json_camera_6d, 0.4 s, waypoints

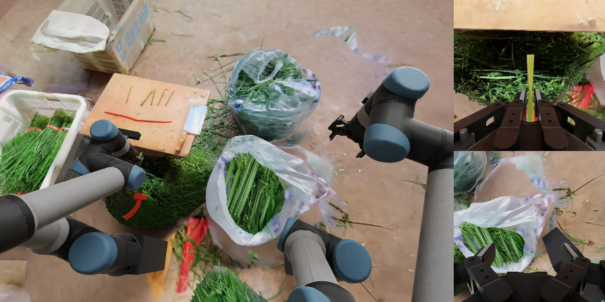R 374 -15 733, 2 43 90, 74 60 -30, 85. L -400 52 1017, 1 42 91, 98 19 -10, 10. Camera 1369, -1 -42 -91
{"right": {"position": [0.374, -0.015, 0.733], "rotation": [0.670, -0.675, 0.309, 0.742, 0.598, -0.303], "gripper": 0.085}, "left": {"position": [-0.400, 0.052, 1.017], "rotation": [0.215, -0.887, 0.409, 0.977, 0.190, -0.100], "gripper": 0.010}}

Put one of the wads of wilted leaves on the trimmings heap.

{"right": {"position": [0.374, -0.015, 0.733], "rotation": [0.670, -0.675, 0.309, 0.742, 0.598, -0.303], "gripper": 0.085}, "left": {"position": [-0.398, 0.089, 1.084], "rotation": [0.241, -0.881, 0.406, 0.970, 0.214, -0.111], "gripper": 0.000}}
